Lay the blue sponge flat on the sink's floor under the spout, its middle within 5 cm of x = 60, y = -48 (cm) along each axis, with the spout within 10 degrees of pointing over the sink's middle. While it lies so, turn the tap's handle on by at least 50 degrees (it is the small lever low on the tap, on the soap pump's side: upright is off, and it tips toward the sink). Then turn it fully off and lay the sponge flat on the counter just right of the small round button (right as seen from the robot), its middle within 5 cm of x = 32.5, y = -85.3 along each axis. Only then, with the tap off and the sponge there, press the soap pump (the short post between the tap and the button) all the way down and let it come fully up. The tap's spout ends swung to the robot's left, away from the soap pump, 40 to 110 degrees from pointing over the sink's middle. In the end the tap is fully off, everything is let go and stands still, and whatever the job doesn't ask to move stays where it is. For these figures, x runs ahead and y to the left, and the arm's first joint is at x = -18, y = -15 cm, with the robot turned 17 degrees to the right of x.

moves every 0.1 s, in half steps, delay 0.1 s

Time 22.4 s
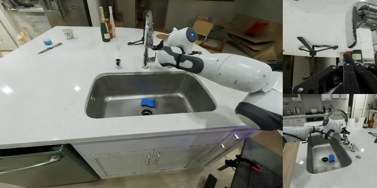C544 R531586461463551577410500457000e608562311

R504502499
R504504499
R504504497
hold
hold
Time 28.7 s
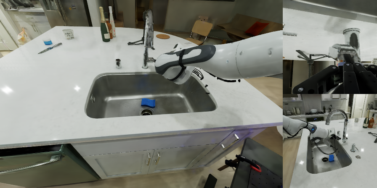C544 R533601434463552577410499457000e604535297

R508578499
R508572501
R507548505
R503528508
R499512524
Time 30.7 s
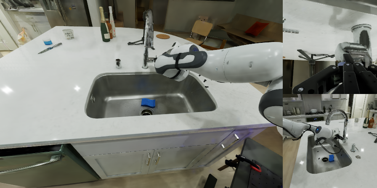C544 R534599445464552578409500457000e602543300

R494484527
R492492525
R493500523
R493506523
R493508523
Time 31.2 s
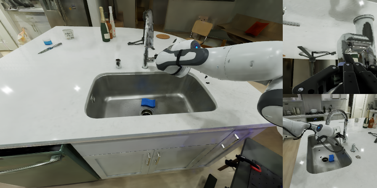C544 R534596448463551578409499457000e602544300

R493510523
R493510521
R492512517
R494514515
R494514513
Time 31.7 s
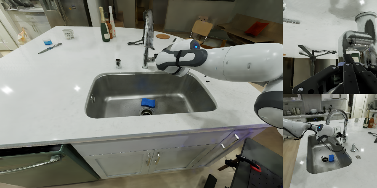C544 R534595449463551578409499458000e602545301

R494514513
R495512511
R497510508
R499506506
hold
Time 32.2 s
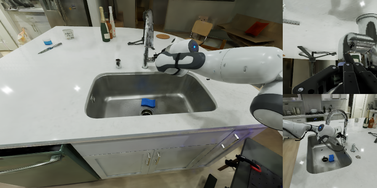C544 R534597450464552577410501457000e602548302

R500500500
R500500500
hold
R502498498
R503498495
R503496495
R505496493
R505496491
R507496489
R506496487
R508496487
R510494484
R510494482
R510492482
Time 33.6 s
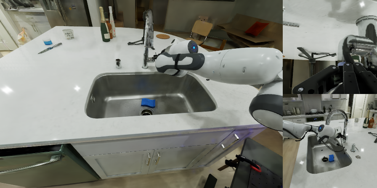C544 R534598450464552577410500457000e602548302

R510492482
R510492482
R520492459
R533494435
R544510411493498495540
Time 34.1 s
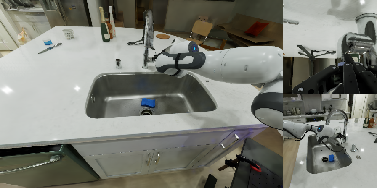C544 R534596449463550579410501457000e603546302

R551524394487496494540
R555532387484494490540
R554550385478488487540
R553566387471484482540
R550570400471484482540
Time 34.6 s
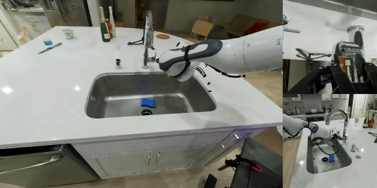C544 R538599435460554574412501452042e610530299

R545580403471480480540
R539590406469476478536
R536584416471478480526
R533588422473476480516
R530592427475474477506
